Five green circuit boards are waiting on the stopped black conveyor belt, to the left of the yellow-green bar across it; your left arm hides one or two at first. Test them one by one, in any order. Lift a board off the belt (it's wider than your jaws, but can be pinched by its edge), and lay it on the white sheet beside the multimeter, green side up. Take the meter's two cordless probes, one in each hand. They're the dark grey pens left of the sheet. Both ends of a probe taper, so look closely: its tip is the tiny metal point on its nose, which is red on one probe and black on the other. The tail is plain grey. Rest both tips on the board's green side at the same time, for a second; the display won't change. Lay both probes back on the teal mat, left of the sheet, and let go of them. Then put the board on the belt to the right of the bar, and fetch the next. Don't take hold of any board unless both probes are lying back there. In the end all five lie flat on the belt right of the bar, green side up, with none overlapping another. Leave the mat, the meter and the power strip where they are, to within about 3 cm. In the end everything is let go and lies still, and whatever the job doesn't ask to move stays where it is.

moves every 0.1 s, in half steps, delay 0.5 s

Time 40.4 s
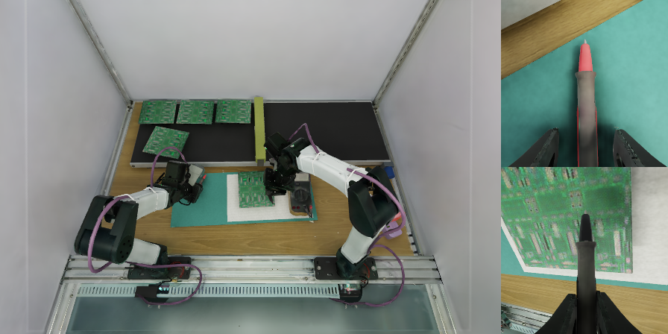C560 R516715349469594488595530489012 L449735366525583550590500456034

hold
L501500504
L501500504
L501500504
L501500504
L501500504
L501500504
L501500504
hold
L501500504
L501500504
L501500504
L502498503502500499466
L502496503503502500466
L502494483490500500482
L500492464478498502489
L499476447467496503489
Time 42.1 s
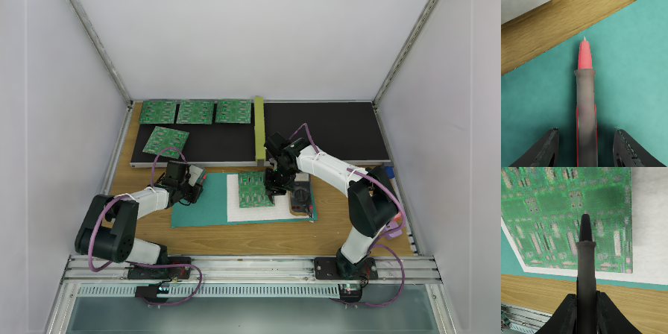C560 R516715349469594488595530489012 L449735365524583550590500456034

L495460435460492504489
L498432446460486504490
L501414456461480502490
L503428465468482502490
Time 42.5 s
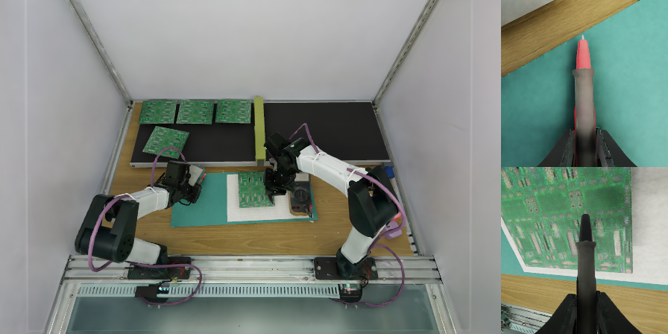C560 R516715349469594488595530489012 L449735365523584549590501456012

L518436471472480499490
L533442471472476497490
L538446480476478496490
L553452484474476493490
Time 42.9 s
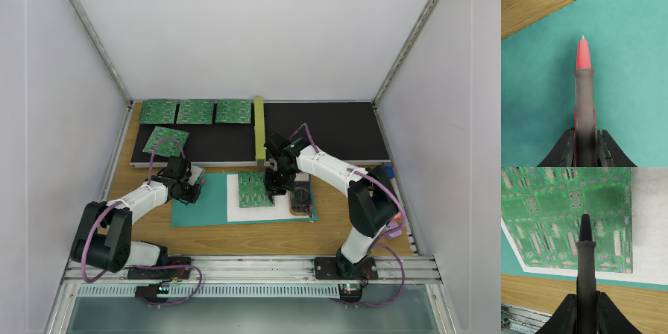C560 R516715349469594488595530489012 L450729359522591536591494459012

L558468477469474489490
L553478476473476491490
L561476470469474489490
L567472465463472488490
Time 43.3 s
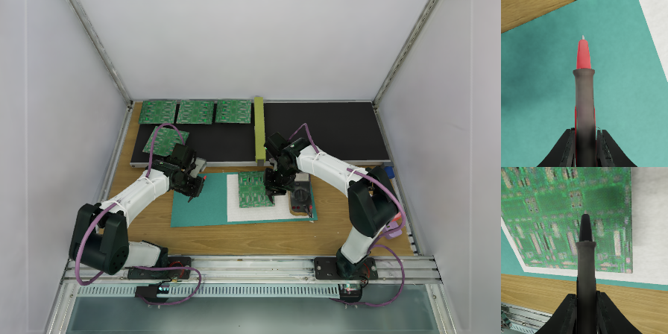C560 R516715349469594488595530489012 L454719357520594527594489467012

L555474472469478489490
L562474469466478489490
L562476462461474490490
L551476468470480491490
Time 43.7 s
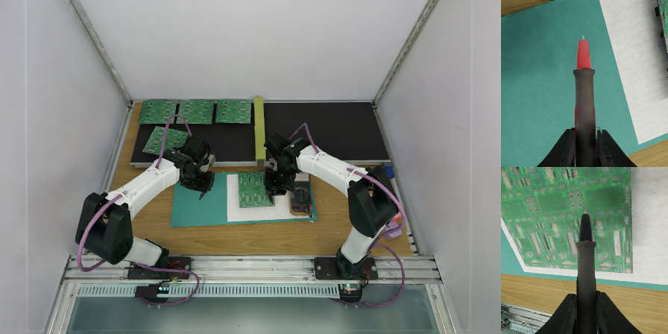C560 R516715349469594488595530489012 L463715356521596518596483477012

L565474469469480489490
L566472471467476488490
L558474480473480488490
L563484486479484486490
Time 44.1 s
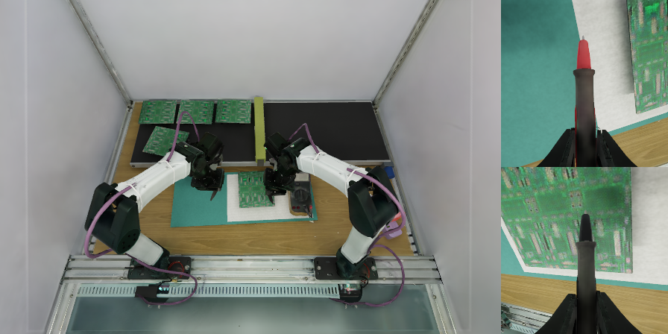C560 R516715349469594488595530489012 L473712353523597507597478490012

L554490491484486487490
L558492500487488487490
L557490504492490486490
L543496507496492488490
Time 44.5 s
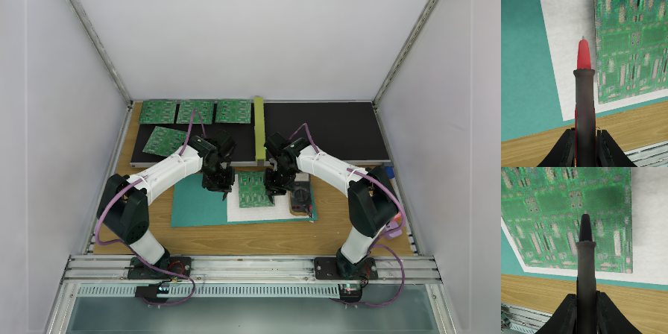C560 R516715349469594488595530489012 L483710351527596497596473501012

L531502507498496491490
L522506506499498493490
L518510504
L516510500
